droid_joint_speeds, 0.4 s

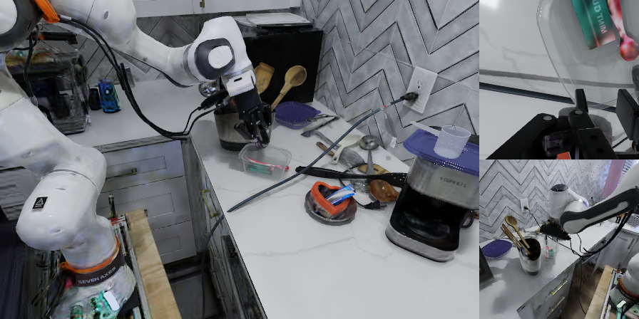R joints -20 -20 33 -138 -11 132 91, 494 63 127, 24 -29 -93, 93 34 14, 30. Camera 107 -559 574, 37 73 -57, 89 -45 -1

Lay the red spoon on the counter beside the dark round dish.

[-0.02, 0.21, -0.11, 0.28, 0.27, -0.25, -0.21, 0.67]
